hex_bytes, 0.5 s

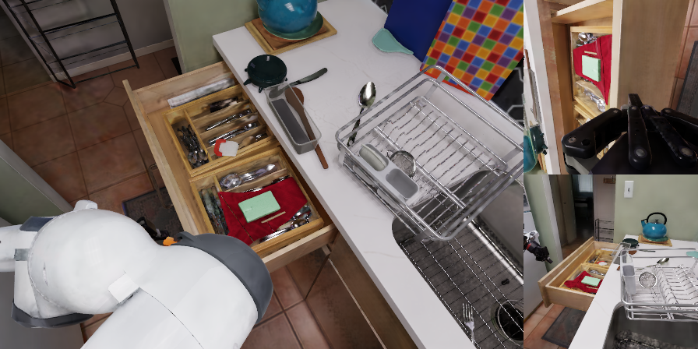R -248 785 317, 69 64 34, -56 77 -31, 0. Camera 999, 0 85 53, 100 0 0

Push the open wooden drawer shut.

8008C49788148037FBFF4
